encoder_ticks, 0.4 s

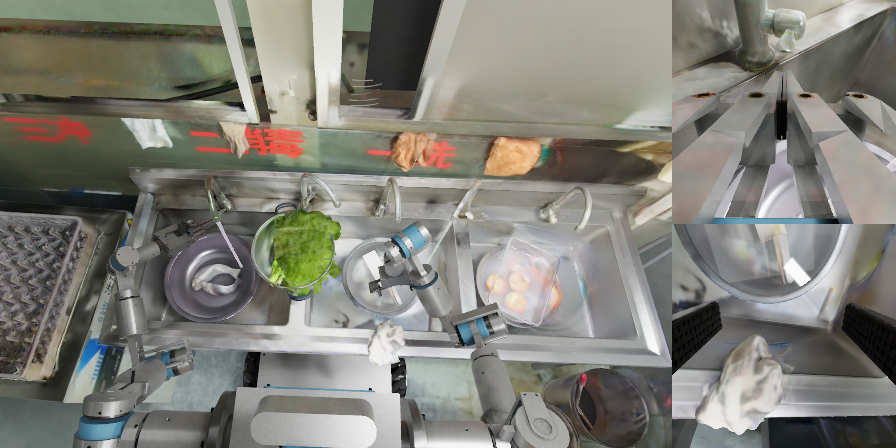R joints 148 -87 -122 -82 27 135 25, 396 -219 70, 0 -18 -98, 17 -97 17, 92. L joints -105 -82 72 -84 -53 69 63, 641 411 24, 67 -52 -53, -62 -78 -1, 0. Camera 70 -18 1277, 42 0 -91, 3 -100 2
3731,1055,656,1111,2350,3584,2333,92,858,1117,2864,1098,1446,2831,2762,0

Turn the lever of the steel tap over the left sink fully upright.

3731,1055,656,1111,2350,3584,2333,93,856,1115,2867,1067,1457,2846,2738,0
